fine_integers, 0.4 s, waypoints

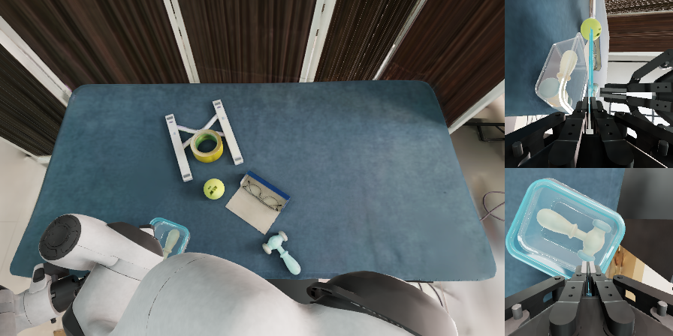R 268 271 122, 0 0 -100, -99 -16 0, 1. L 239 319 100, 44 -86 -25, 11 -22 97, 2. Camera 208 -24 870, 39 1 -92, 2 -100 0
26812,27085,12234,23945,-20302,-48,133,23875,31925,9963,17863,4293,3332,239

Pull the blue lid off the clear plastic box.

26825,26959,12259,23934,-20309,-27,5,23851,32125,9476,17944,4354,3297,0
